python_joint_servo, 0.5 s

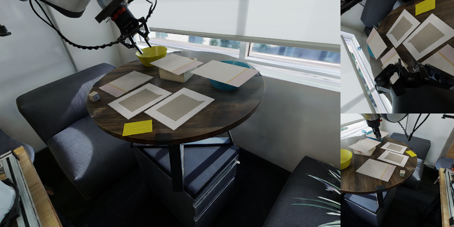R joints 24 16 -12 -103 -35 119 -16, 656 32 165, 19 -53 -83, -66 55 -50, 42. Camera 232 -584 382, 51 62 -60, 71 -69 -11
arm.servo_j([0.424, 0.287, -0.208, -1.796, -0.619, 2.084, -0.272])
arm.gripper.move(0.042)

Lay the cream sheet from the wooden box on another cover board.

arm.servo_j([0.477, 0.166, -0.287, -2.146, -1.289, 2.418, 0.172])
